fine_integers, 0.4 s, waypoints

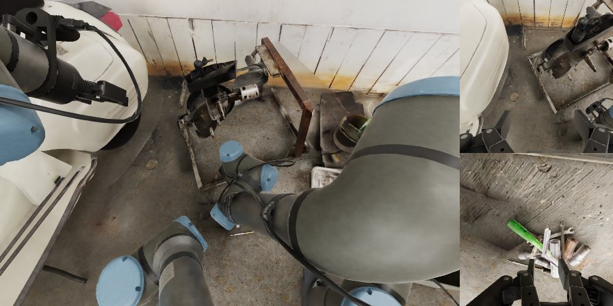R 302 18 119, -22 -14 -96, 52 -85 0, 37. L 372 340 617, 49 2 -87, 0 -100 -2, 88. Camera 73 0 939, 49 10 -87, 11 -99 -5
30203,1797,11854,29314,8243,-3928,3674,37229,34000,61668,-30218,36,-7928,8759

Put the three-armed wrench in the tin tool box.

28919,841,6249,29362,8104,-3937,3627,37230,34001,61669,-30218,36,-7928,8760
